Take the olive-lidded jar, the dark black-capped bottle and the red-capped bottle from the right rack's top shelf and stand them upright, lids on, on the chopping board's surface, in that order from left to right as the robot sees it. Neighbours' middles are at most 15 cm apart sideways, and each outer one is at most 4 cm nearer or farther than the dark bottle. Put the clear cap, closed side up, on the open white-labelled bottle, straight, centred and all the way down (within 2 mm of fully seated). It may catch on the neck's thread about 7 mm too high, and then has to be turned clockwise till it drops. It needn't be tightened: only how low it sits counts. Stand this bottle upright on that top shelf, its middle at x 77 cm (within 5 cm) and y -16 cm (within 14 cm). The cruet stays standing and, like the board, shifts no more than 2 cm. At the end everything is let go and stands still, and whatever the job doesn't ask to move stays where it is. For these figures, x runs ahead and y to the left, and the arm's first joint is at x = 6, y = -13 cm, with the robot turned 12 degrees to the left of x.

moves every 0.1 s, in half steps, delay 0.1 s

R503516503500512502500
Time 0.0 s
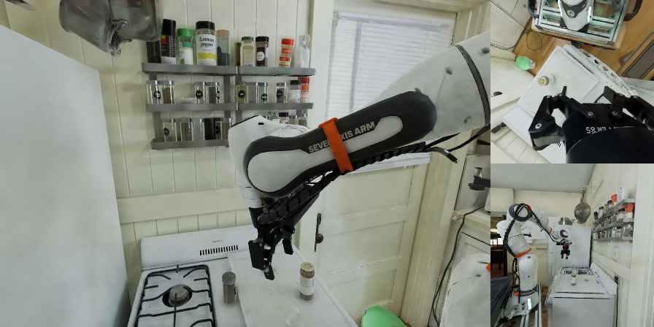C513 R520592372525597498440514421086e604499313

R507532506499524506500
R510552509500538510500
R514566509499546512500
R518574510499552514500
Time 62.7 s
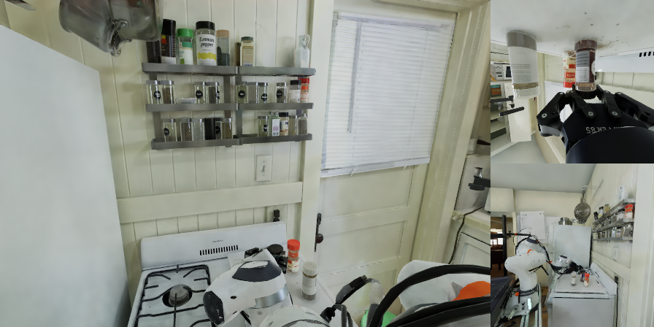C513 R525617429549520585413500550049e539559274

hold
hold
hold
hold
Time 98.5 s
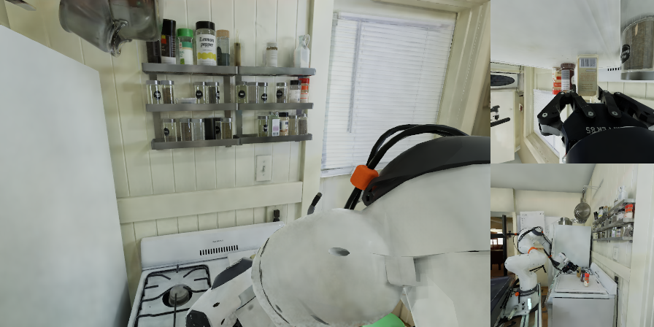C513 R509625418536531588407500538046e544529290

R501504496498500502519
R501504496498500502519
R501504496498500502519
R505502497498500500513
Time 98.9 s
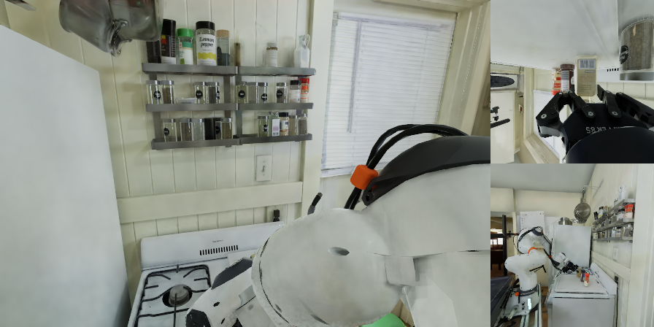C513 R508626418535533588407499537062e544529290

R506500499
R506498499
R504498499
hold
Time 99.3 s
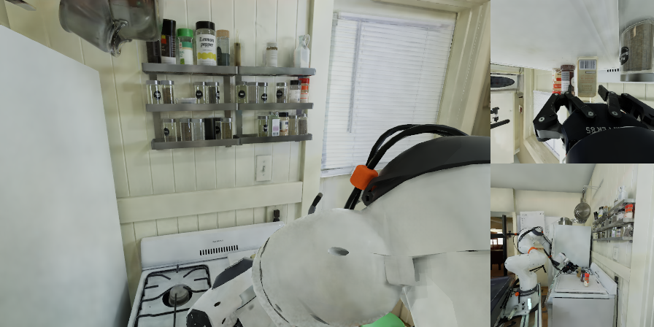C513 R509626418535533588407500538065e544529290

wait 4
R495478487
R491458475
R485430458
R480412442
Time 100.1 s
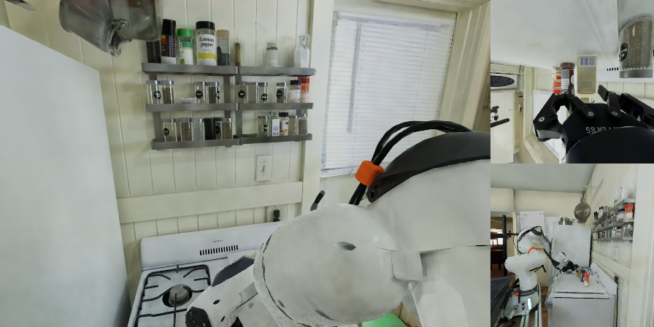C513 R508621417535532588407500537065e548526289

R479400430
R478394423e593442488
R483408432e580454490
R485422441
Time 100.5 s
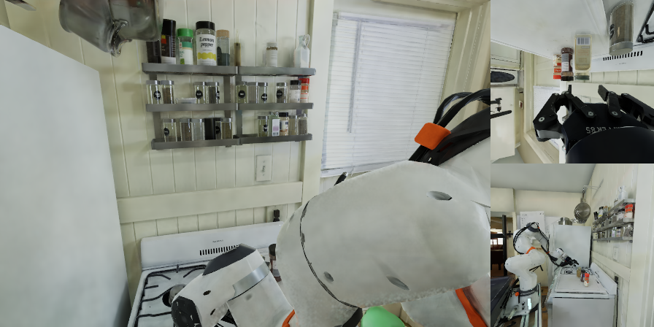C513 R504606407534532588407500536065e558519287

R490450461
R495472478
R498486489
R499490494
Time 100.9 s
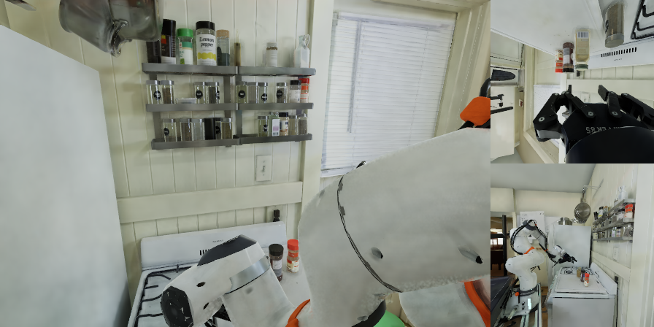C513 R503601403534533588407501536065e564516287

R499490494
R499490494
R497490493
R495492495
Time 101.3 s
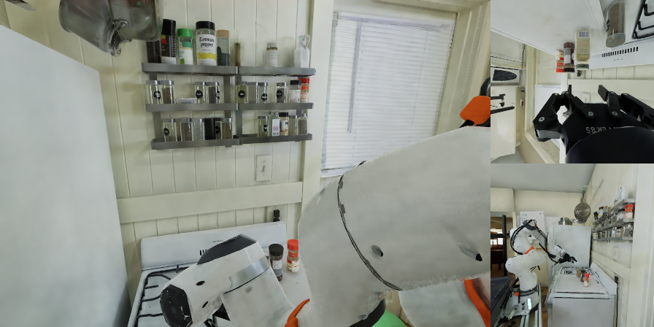C513 R503600403535533587407500537065e564516287

R497494497
R498496498
hold
hold
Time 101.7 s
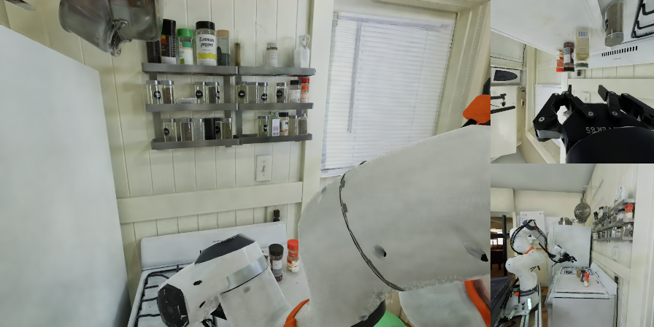C513 R503600402535533587407500538065e565516287

hold
hold
hold
hold
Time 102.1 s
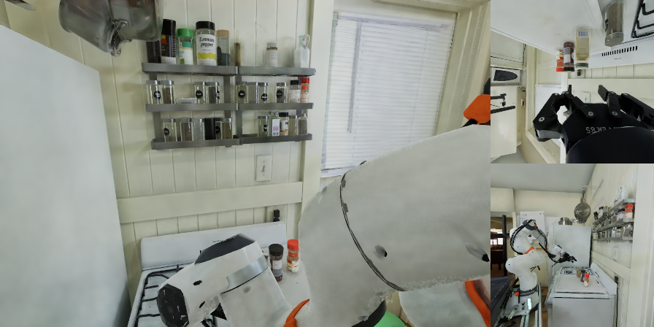C513 R503600402535533587407500538065e565516287

hold
hold
hold
hold
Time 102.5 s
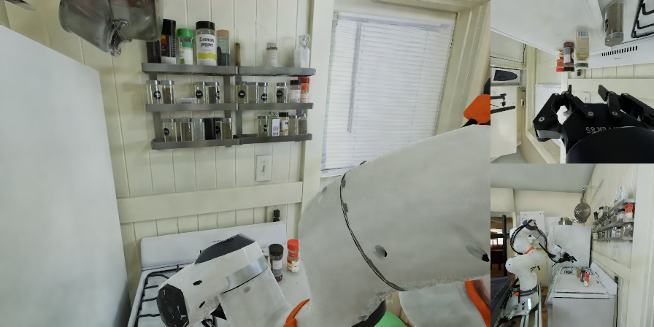C513 R503600402535533587407500538065e565516287

hold
hold
hold
hold
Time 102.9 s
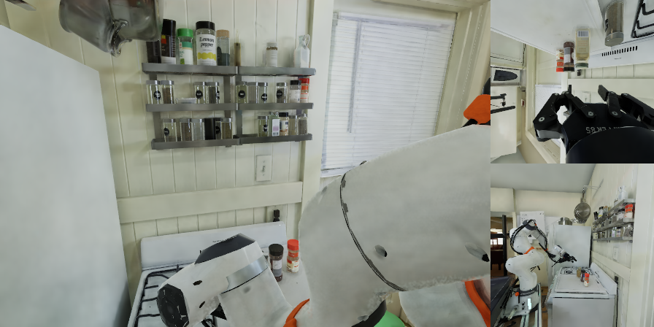C513 R503600402535533587407500538065e565516287

done
